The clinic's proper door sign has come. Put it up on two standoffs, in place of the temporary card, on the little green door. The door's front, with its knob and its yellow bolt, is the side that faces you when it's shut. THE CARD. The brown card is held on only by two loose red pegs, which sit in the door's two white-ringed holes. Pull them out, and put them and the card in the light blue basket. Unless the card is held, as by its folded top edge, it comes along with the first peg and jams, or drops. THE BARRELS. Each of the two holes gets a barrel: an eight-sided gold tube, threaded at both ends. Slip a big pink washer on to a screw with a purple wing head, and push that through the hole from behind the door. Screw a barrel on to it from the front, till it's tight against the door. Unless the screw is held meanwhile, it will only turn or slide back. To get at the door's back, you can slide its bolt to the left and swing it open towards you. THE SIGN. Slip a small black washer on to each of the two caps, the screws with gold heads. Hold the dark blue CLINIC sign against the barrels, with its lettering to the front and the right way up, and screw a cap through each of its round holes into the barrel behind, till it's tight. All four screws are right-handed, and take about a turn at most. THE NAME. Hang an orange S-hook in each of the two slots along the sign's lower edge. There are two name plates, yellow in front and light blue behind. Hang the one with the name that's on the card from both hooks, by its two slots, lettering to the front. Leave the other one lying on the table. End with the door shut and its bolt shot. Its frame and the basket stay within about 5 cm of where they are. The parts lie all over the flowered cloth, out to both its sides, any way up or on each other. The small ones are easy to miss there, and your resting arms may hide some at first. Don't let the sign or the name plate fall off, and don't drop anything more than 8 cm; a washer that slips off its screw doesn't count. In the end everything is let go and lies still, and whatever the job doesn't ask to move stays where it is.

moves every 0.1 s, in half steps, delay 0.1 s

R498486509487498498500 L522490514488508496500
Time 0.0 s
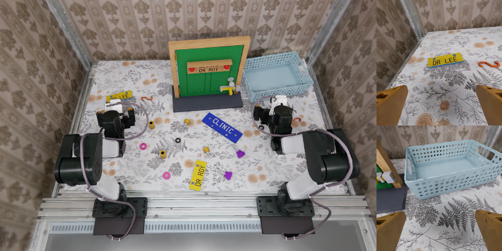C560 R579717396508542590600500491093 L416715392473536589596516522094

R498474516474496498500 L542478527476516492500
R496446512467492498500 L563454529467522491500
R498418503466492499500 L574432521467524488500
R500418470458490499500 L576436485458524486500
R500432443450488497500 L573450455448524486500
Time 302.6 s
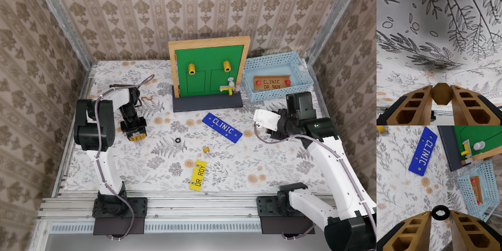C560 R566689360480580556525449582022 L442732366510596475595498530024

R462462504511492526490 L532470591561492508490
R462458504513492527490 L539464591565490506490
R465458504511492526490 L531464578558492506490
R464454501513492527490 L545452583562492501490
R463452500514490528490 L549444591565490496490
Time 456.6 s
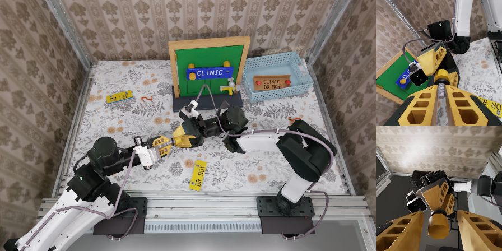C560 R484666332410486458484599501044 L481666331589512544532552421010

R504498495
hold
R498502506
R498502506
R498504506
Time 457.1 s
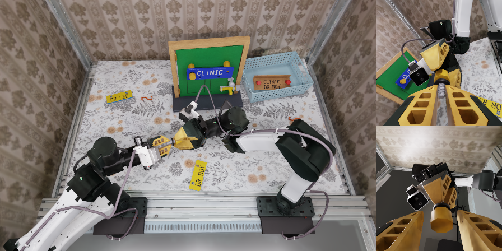C560 R485666330413485454483599501044 L481666331589512544532552421010

R498502506
R498502506
R499500504
R504498505
R506498505502500501500
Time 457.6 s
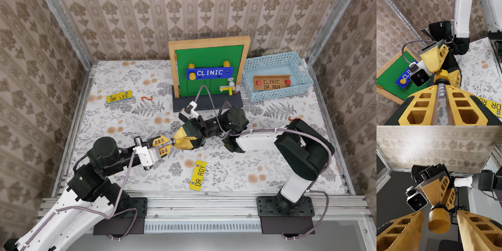C560 R485666330412485454484599499044 L481666331589512544532552421010

R508498503
R506500499
R502502497
R501502496
R501504496
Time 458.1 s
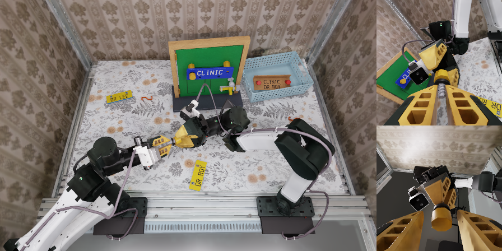C560 R486666331412485455483599500044 L481666331589512544532552421010

R501502496
R501502496
hold
hold
R501502498500498500460
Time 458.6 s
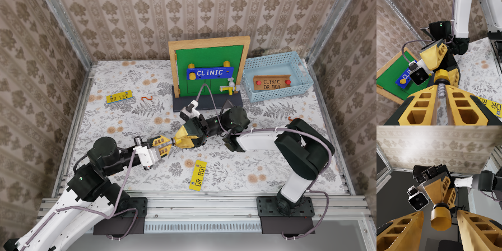C560 R486666331412485454483599500044 L481666331589512544532552421010

R501500498500498500460
R500500500498500499477
R500500500500500500477
R500500500500500500477
hold
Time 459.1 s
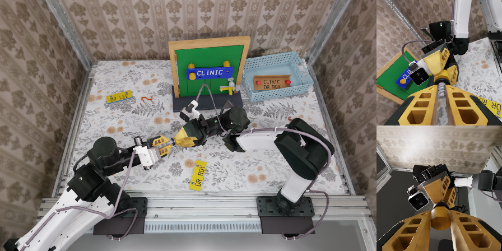C560 R486666331413485454483599500023 L481666331589512544532552421010

hold
hold
hold
L498502499498500499521
L498502499498500499521
L500502500500500500517
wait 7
R497498510508510506490 L472486501498496506509
R494496521518518513490 L446472505494494511509
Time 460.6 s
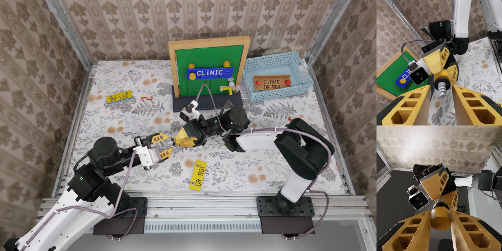C560 R486666331413485453483599500023 L481666331589512544532552421029

R493494522519520514490 L444470501495494514505
R493494527521524516490 L468466509490502517500
R495498526524524515490 L494474525483508522500
R493498532525528516490 L498484553476502529500
R494498535526530515490 L493492567476498529500
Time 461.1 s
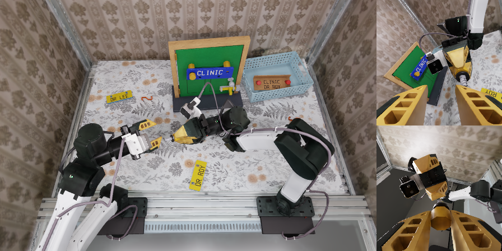C560 R485665333410483459476596514024 L473657338583519552536554424038

R494500538526532515490 L491496566477498528500
R496502539526532512490 L487496565480498527500
R497502530518526509490 L491500538483500520500
R499504532518526506490 L487508540484500518500
R499504532520528507490 L484514548481500518500
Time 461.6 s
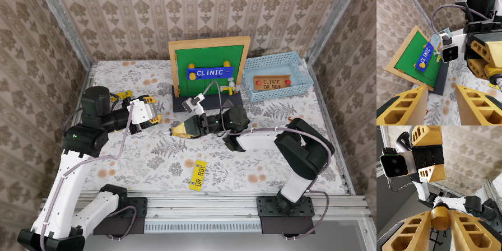C560 R484664338407481468470591530024 L472655354577536553532550420038

R501504536522530507490 L481506566482498521500
R503504527518524506490 L488508546484500518500
R504504528518526506490 L485522544481500518500
R506504529521528506490 L478524546481498518500
R505504534524530505490 L474518565483498520500
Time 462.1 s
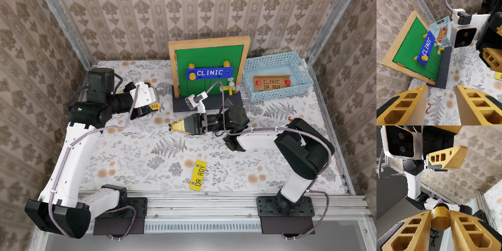C560 R483664342405479477470584546024 L470656367572548550528547416038

R507506535525532504490 L471532573477498520500
R507506535526534505490 L467544568476500522500
R508506533528534503490 L468544563474500521500
R511506533528534503490 L465548557476502519500
R512506534529534501490 L465552554476502519500
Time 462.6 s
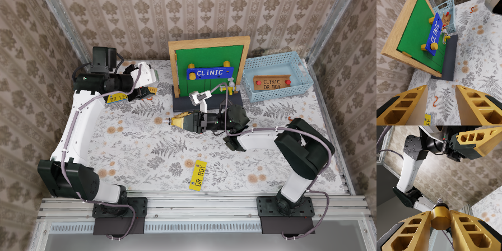C560 R482664347403478488475574562024 L465661385566558547525543413038

R513504532529534501490 L463558553474502518500
R513504532530534500490 L463564550474502518500
R515504531530534500490 L461568546472504517500
R516502532531534498490 L460572540471504516500
R519502532530534497490 L460574537472504514500
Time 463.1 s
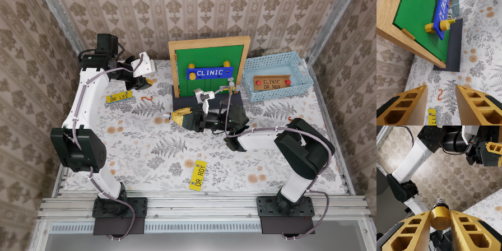C560 R482666352403477500486562577024 L459670400560568542521537410038

R519502532530534497490 L459578532470504513500
R520500530531534495490 L460580527470506513500
R521498528531534495490 L459582525469506512500
R521498528532534494490 L458586519469506512500
R523496527532532494490 L458590513467506511500
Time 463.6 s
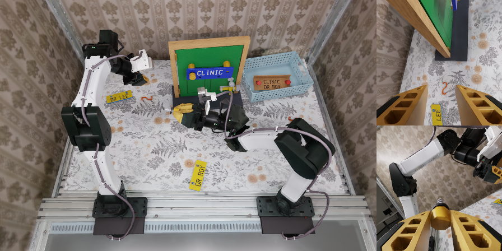C560 R483667358403478512500548587024 L452683413555576535517531407038

R525494526532532494490 L457592508467508508500
R525494526532532494490 L458594503467508508500
R526494525532534491490 L457596498465508507500
R526494525532534491490 L459598492465508507500
R529494524532532491490 L460598487465508504500
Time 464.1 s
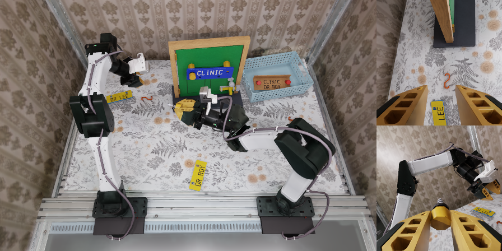C560 R484668364405479524516533593024 L444698421552581527514523404038

R529494524533532489490 L460600480465510504500
R529496524531532488490 L461600476463510503500
R527496520528530489490 L465594469464510501500
R528494516526526489490 L472582464464508501500
R526492512522524491490 L478570459467508501500
